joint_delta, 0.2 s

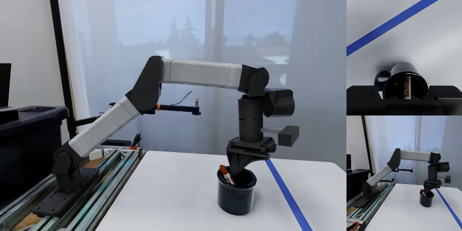R joints 9 143 138 -80 8 39, 458 77 108, 9 -12 -99, -51 -86 6, 30. Camera 375 -425 403, -17 95 -28, 99 17 -2

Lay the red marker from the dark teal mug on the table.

R492524505494500498495
